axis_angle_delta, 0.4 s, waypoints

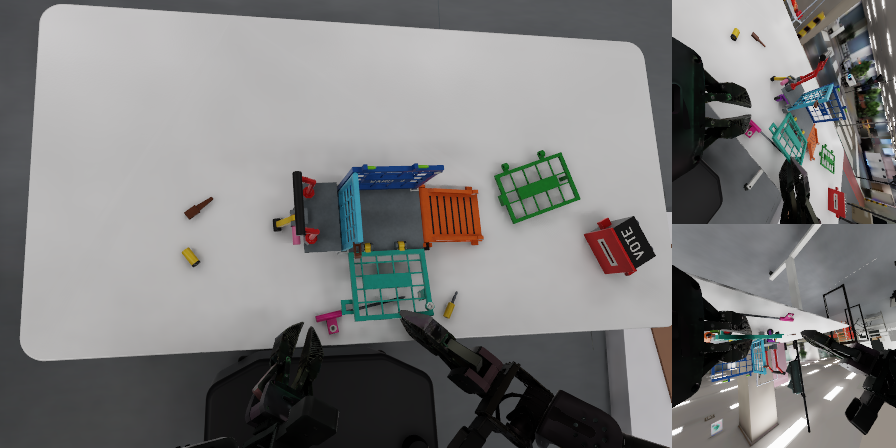R 272 -63 61, 65 74 -15, 20 2 98, 8. L 251 106 55, 73 -31 -61, -51 -84 -19, 16. Camera 300 194 843, 15 -18 -97, -3 -98 18

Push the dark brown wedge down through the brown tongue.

right position: 0.0 0.2 0.0; rotation: 0.36 0.76 -0.54 0.7; gripper: 0.0
left position: 0.4 0.6 0.0; rotation: -0.14 0.52 -0.84 1.1; gripper: 1.6
